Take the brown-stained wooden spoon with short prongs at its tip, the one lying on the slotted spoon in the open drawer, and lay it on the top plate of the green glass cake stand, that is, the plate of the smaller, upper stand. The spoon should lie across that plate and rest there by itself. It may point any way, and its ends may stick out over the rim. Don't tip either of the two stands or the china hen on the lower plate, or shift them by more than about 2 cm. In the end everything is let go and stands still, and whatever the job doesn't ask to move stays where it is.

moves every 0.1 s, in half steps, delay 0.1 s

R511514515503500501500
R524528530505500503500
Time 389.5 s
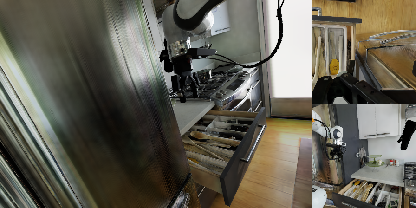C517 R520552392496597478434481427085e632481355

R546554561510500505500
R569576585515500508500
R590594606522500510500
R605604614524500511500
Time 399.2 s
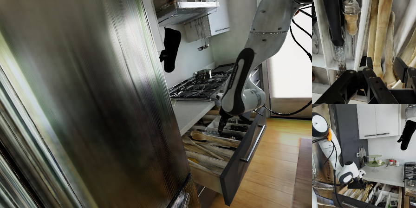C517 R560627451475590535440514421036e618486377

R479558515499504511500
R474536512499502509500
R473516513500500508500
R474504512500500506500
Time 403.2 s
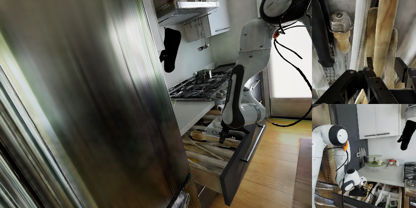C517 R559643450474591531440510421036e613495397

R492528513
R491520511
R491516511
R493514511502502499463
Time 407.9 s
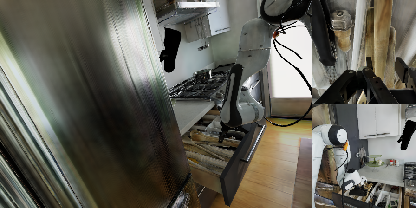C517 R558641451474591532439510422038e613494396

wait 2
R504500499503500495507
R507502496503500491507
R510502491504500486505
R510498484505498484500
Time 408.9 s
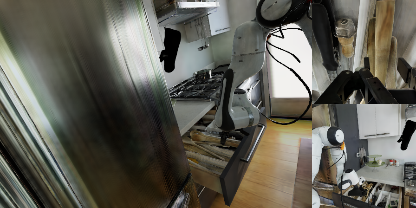C517 R561644449484592535440519422045e604495390

R513496488499498490500
R513496489498498492500
R507500487498498494500
R507504487498498494500
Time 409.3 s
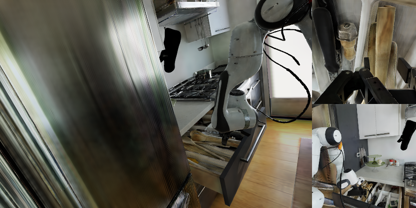C517 R562644449488592537441523422045e600495387

R507504489
R506504492
R502504493
R503504495
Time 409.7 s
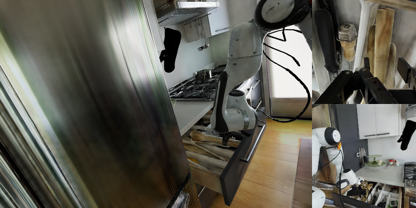C517 R562644448490592537442525422045e598495385

R503504495
R503504495
R501502496
hold
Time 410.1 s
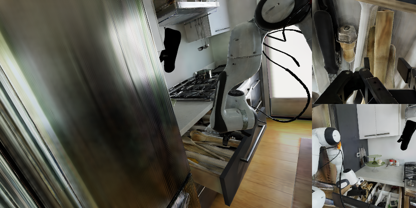C517 R563644447490593536442524422045e598495385

hold
hold
hold
hold
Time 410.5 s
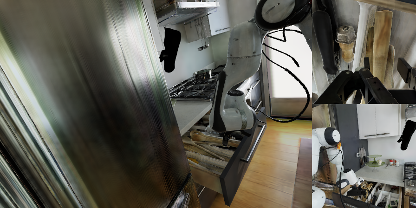C517 R563644447490593536442524422045e598495385

R504510499
R506520498499502498500
R509528495499504496500
R511534495500504494500
R512532492500506494500
R516526491502506493500
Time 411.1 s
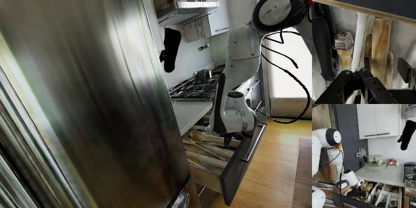C517 R564648446493594534442524422045e596496386

R519518488502506493500
R523510487502506493500
R523506487503504495500
R521506487503504495500
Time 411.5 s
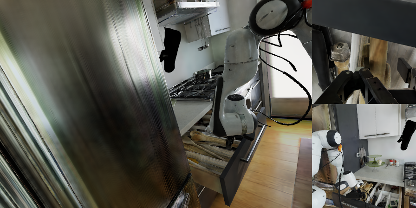C517 R566650443496594533441524423045e594498386

R520504490503502495500e491502490
R518504492
R517502493
R514502491
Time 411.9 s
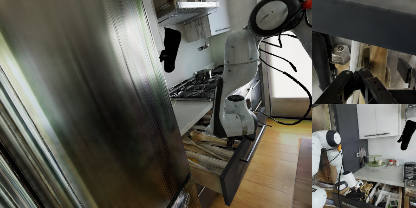C517 R567651443497594534441525423045e593498385

R513502494
R513502494
R511502495
R508500498
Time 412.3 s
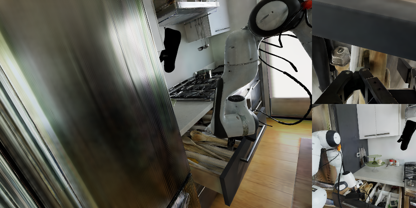C517 R568651442497594533441526423045e593498384

R504500499
hold
hold
hold
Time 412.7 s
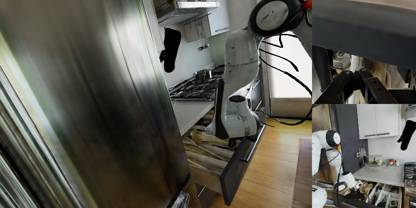C517 R569651442498594534440526424045e592498384

R497500503
hold
hold
hold
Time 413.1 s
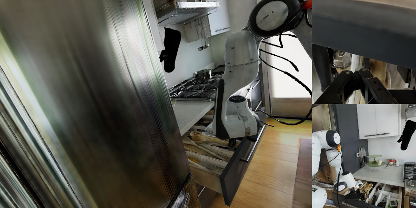C517 R569651442498594534441527424045e592498384

hold
hold
R500502500500500500494
R503502501500500500494
R502504499500500500489
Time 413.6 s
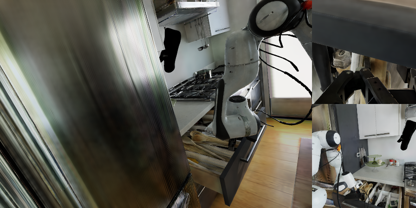C517 R569651442498594535441527424039e592498385

R502504499500500500494
R501502497500502500462
R501500497498500501467
R501500496498500501470
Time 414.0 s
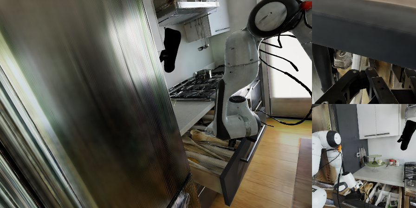C517 R569651442498594535441527424026e593498385

R501500496498500501474
R501500496498500501474
R501500496498500501474
R501500496
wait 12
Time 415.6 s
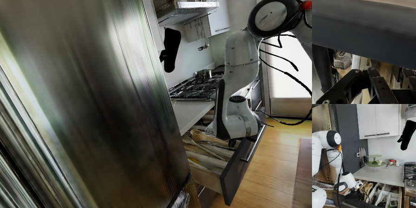C517 R569651442498594534440526424025e593498385

hold
hold
hold
hold
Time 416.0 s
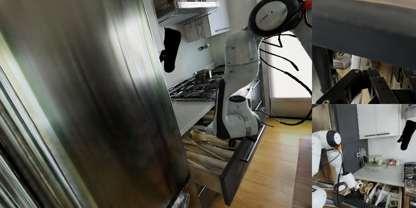C517 R569651442498594534440526424025e594498385

R500492500495500504490
R499484503490498507490
R497474503483498512490
R497466505478496515490
R499456509478496515490e567456473
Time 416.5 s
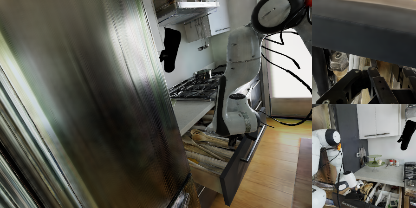C517 R568651440494596526439517422025e597495384

R500450513481494514490
R502448514485496511490
R499448511488498508490
R496448508489500504490
